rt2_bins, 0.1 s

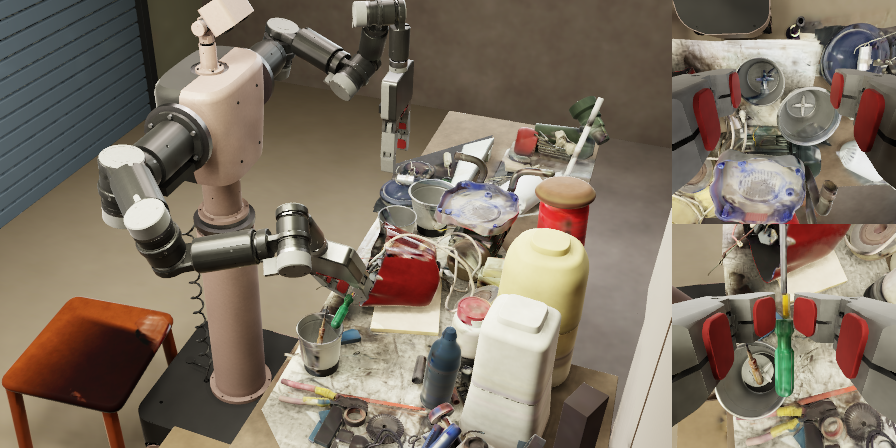R 441 -224 181, 10 55 -83, 99 -16 1, 16. L 390 278 254, -1 6 -100, 6 100 6, 100. Camera 883 -1532 1310, -29 77 -56, 94 35 0

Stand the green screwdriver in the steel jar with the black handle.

0 117 127 133 131 128 133 218 128 128 128 128 128 128 14
